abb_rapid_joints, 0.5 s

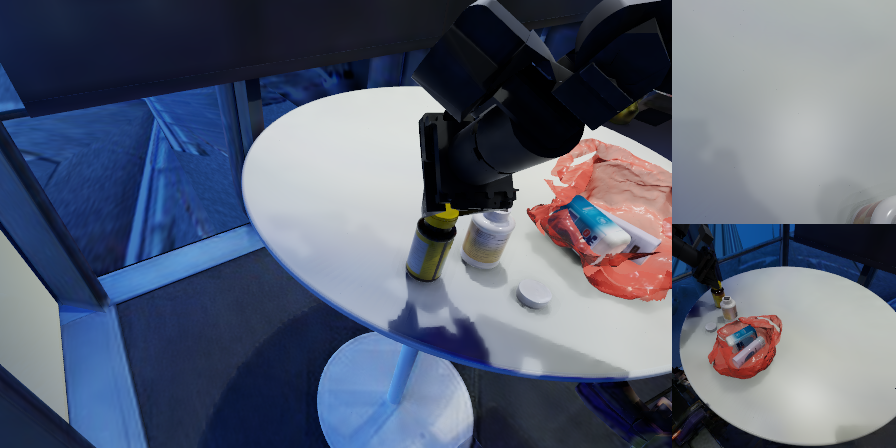R joints 31 136 119 -43 36 46, 509 222 106, 66 -29 -70, -42 -91 -1, 37. Camera 280 522 371, 65 -42 -64, -52 -86 4
MoveAbsJ [31.3,135.8,119.5,-43.4,36.3,46.1], vmax, fine, tool0;
g_MoveTo 36.6;

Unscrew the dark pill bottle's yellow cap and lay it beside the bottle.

MoveAbsJ [27.5,125.1,98.0,-21.6,19.5,19.9], vmax, fine, tool0;
g_MoveTo 0.0;
